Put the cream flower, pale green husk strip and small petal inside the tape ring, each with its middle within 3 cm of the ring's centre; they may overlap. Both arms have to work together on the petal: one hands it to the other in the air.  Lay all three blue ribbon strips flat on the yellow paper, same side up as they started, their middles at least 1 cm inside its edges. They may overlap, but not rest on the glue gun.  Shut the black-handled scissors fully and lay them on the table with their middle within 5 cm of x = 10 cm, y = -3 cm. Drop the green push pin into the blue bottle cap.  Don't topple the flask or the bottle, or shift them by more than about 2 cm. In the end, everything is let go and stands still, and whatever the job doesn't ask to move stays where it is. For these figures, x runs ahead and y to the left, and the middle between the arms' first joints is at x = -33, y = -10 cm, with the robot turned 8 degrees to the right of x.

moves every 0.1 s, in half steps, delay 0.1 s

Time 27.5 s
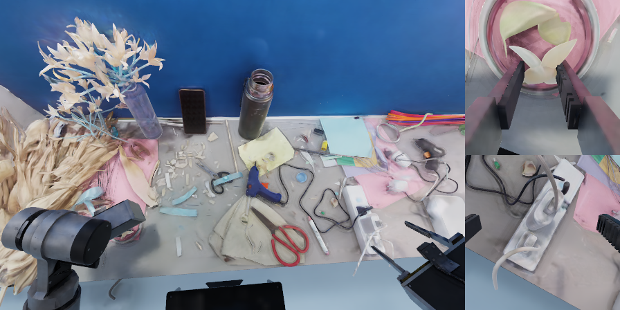C563 R600623260495582557578468554092e637609181 L432649263495600507585500552024e436609201

L500504500
L500504500
L500506500
L500504500
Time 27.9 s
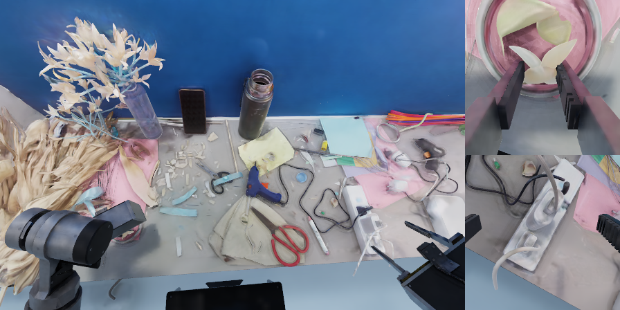C563 R600623260495582557578468554092e637609181 L432650263495600507585500552024e436610200

L500504500
L500506500
hold
hold
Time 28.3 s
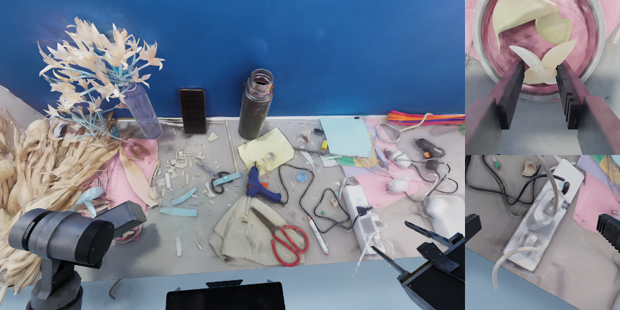C563 R600623260495582557578468554092e636609181 L432651263495600507585500552024e435610199

hold
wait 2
R500488500500500500460 L500500500500500500514
R500476500500500500460 L500500500500500500506
R499470501500500500470
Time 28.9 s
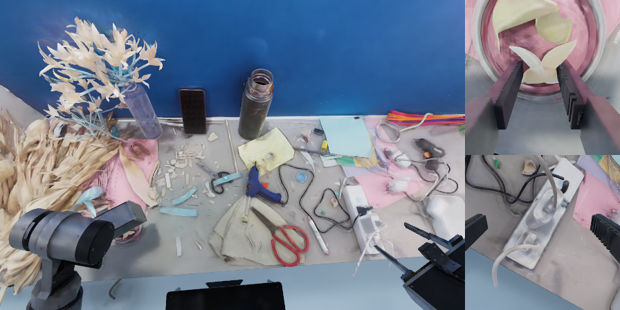C563 R600621259495583556578468554076e636609184 L432651263495600507585500552030e435610199

R499470501500500500483
R499470501500500500494
R500472500
R501474501e499490542
